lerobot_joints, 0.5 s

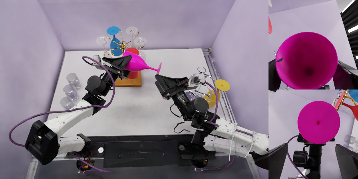R joints 60 40 35 21 32 67, 198 -78 390, 86 44 25, 33 -11 -94, 90. L joints -36 67 43 43 -1 -85, 303 44 397, 78 -54 32, -31 11 95, 80. Camera -204 25 954, 53 0 -84, -2 -100 -2
{"right_j1.pos": 59.9, "right_j2.pos": 40.2, "right_j3.pos": 35.4, "right_j4.pos": 20.8, "right_j5.pos": 32.5, "right_j6.pos": 67.3, "right_grip.pos": 99, "left_j1.pos": -36.0, "left_j2.pos": 67.4, "left_j3.pos": 42.5, "left_j4.pos": 43.0, "left_j5.pos": -1.2, "left_j6.pos": -85.3, "left_grip.pos": 89}

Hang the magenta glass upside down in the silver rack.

{"right_j1.pos": 60.4, "right_j2.pos": 40.7, "right_j3.pos": 34.4, "right_j4.pos": 21.4, "right_j5.pos": 32.9, "right_j6.pos": 67.1, "right_grip.pos": 100, "left_j1.pos": -36.0, "left_j2.pos": 67.4, "left_j3.pos": 42.6, "left_j4.pos": 43.2, "left_j5.pos": -1.1, "left_j6.pos": -85.4, "left_grip.pos": 43}
